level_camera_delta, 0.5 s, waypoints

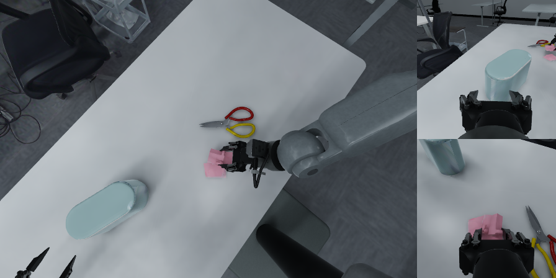R 44 705 85, -53 85 6, 10 0 99, 48. L -415 630 -195, 21 58 79, 97 0 -26, 81. Camera 755, 0 98 21, 100 0 0

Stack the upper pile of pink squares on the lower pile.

R494499461499490501496 L499499500500500500499
